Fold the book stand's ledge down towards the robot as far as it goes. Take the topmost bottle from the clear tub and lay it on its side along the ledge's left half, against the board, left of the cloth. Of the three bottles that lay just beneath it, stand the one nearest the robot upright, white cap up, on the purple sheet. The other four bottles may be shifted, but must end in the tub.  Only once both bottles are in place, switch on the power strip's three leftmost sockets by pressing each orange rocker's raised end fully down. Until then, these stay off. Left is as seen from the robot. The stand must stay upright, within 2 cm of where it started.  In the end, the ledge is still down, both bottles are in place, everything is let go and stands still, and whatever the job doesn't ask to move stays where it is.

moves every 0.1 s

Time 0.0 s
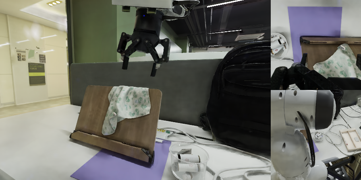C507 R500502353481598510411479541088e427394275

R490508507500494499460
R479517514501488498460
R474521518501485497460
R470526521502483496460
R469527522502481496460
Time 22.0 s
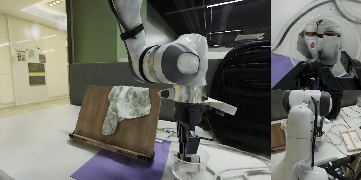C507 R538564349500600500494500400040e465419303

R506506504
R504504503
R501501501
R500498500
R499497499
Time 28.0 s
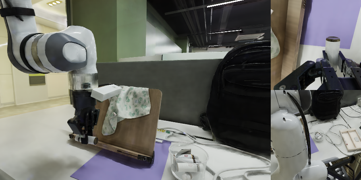C507 R458557362502600504469504405022e430400299

R471501528507507498490
R475498534508507497490
R479496540510508496490
R480494547512509495490
R485495541510507496490
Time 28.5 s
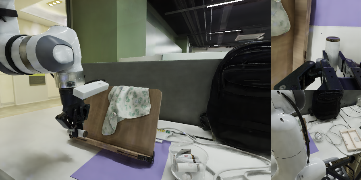C507 R447555372506599512462513409022e425400301

R488497544510507496490
R492499545510507496490
R494500546510507496490
R495502544509506496490
R497503537507504496490
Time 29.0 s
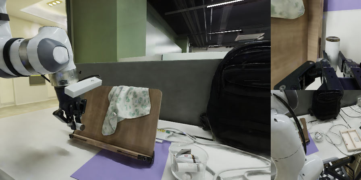C507 R442553382510597520456523413022e421401305

R501506533505502497490
R503508529504501497490
R506510528504501498490
R506510526504501498490
R505510526503501498490
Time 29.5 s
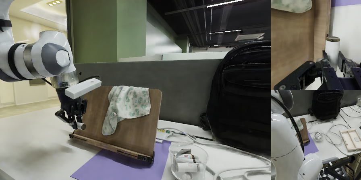C507 R442555387511597522455525414022e419404309

R504510525503501498490
R503510525503501499490
R502508523503501499490
R501507521503501499490
R501505519503501499490
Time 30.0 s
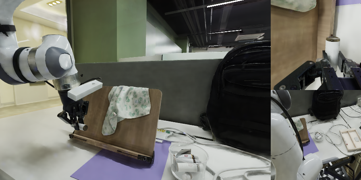C507 R443557389512597522455525414022e419405312

R501504517503501499490
R501503517504501499490
R501503516504501499490
R500503514
R500503509
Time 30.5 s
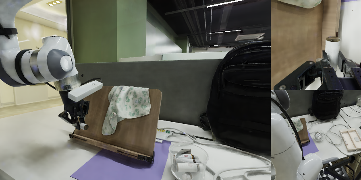C507 R442557393512596524454527415023e419407314

R501502505
R503500502
R503499500
R502498499
R500498498
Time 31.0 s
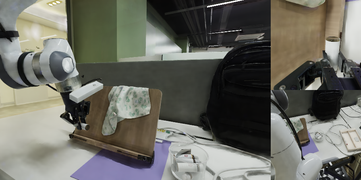C507 R443558394513596525455528415023e418408316

R499498498
R498498498
R499499498
R499499498
R499499498
R499498498
R500505500
R501511501
R501511501
R502515502
R503517504
R503517505
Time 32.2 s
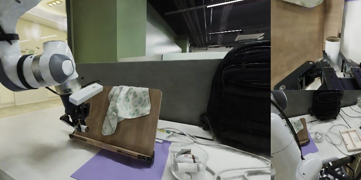C507 R443560394513596525455528415023e418409318

R503517506
R503516507
R503514507
R503514507
R502514507
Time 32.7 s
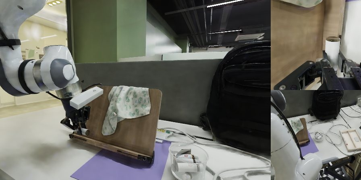C507 R444564394514596525455528415023e418411320

R502513506
R501511506
R501508506
R501507506
R501506506
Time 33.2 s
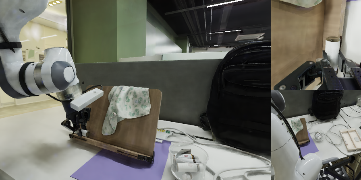C507 R444565394514596525456528415023e418413322

R501506505
R501506505
R501504503
R500503502
hold
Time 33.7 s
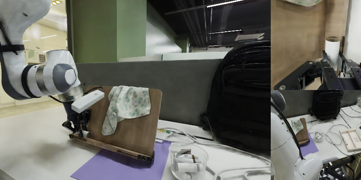C507 R444567395513596525454528416023e419414323

hold
R500499500499499500514
R500499499499499500508
R501499499499499500508
R501499498
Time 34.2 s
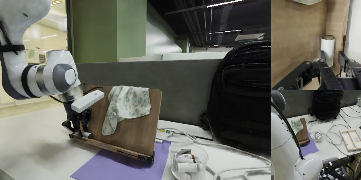C507 R444567396513596525454528416030e419414324

R501499498
R500500497
R500500498
R500499498
R500499498
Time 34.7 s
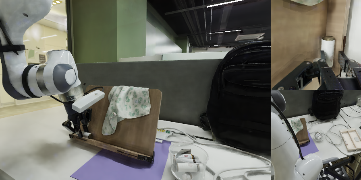C507 R444567396513596525455528415030e420414324

R500499498
R500499498
R499499498
R499499498
R499499498
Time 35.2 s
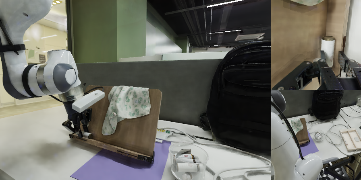C507 R444567396513596524455527415030e420414323

hold
hold
hold
R497487494
R495474490
R503463479499501500500
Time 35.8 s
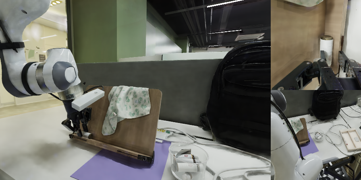C507 R444565395513596523454526415030e420412321

R512456470499502499500
R524461464498503499500
R532469462497503499500
R535477462497503499500
R528485472498502499500
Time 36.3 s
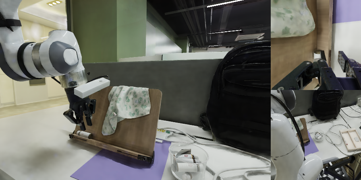C507 R453554383514597519451523416030e422403308

R529488474498503499500
R531490475497503500500
R536490473496503500500
R531491479497502499500
R532491480497503500500
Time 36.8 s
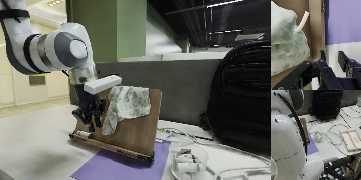C507 R464551374515598512448518417030e425400302

R533492479497503500500
R539493477496504501500
R533494482497503500500
R535494483497503500500
R537494484496504500500
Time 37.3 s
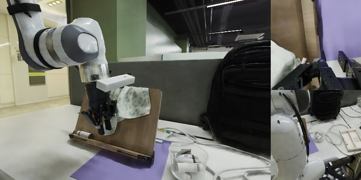C507 R475550365513599506444513418030e428399298

R543495483495505501500
R538495488497504500500
R541495488497504500500
R542497486496504500500
R547498483494504501500
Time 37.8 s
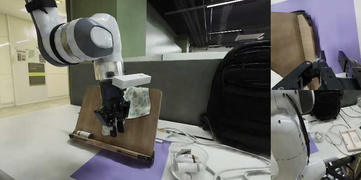C507 R487549357511599500439506421030e431399297

R540499488496504500500
R544501489496505501500
R546504489496506502500
R552505488496507503500
R558507489497509505500
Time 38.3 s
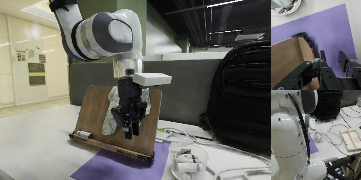C507 R499547350506600494434500425030e435400297

R561509491498511506500
R559510494499511507500
R558512498501512509500
R555514501502512509500
R552515503502512509500
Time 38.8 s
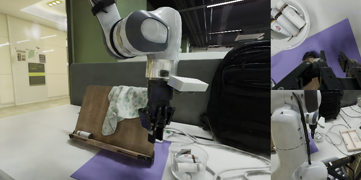C507 R514548346494600496424492435030e443405301

R541514504501508506500
R536513505500507505500
R532512505500506504500
R530511505500506504500
R529510503500506503500
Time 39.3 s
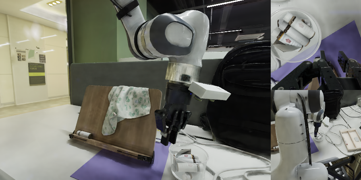C507 R524550346483599499419486443030e452410305

R528510502500505502500
R526510501500504502500
R524510501500504501500
R523510501500504501500
R523510501500504501500
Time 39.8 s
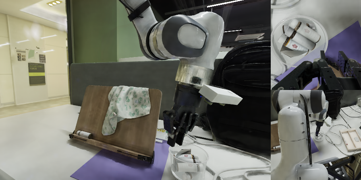C507 R528551346480598502417484447030e456413306

R520509501
R518508501
R515508500
R513508500
R512507500
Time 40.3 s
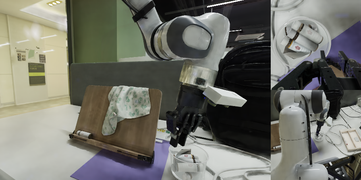C507 R530551347478598502417483448030e458415306

R513507500
R512507500
R509506499
R505504499
R502501500
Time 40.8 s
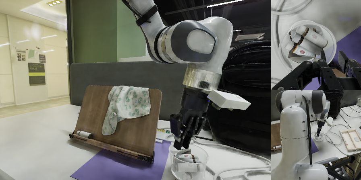C507 R533554346479598502416483448030e459417307

hold
R500497500
R499498500
R499498499
R499498499
R499498499
R499498499
R499498499
R499498499
R497507498499500500470
